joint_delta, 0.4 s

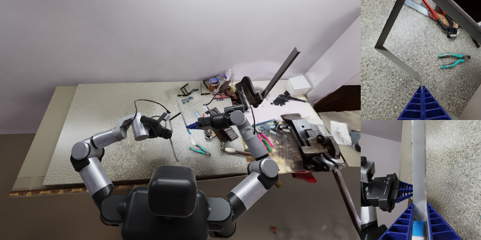R joints -76 -70 48 -79 -144 70 -80, 437 -80 207, 7 89 -45, 21 -45 -87, 22. L joints -89 64 -53 -109 95 70 48, 413 24 151, 29 -48 -83, -52 -81 29, 3. Camera 18 -48 1046, 48 2 -87, 5 -100 1

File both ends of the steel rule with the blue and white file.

R499500503495501494501478 L500500500500500500500497
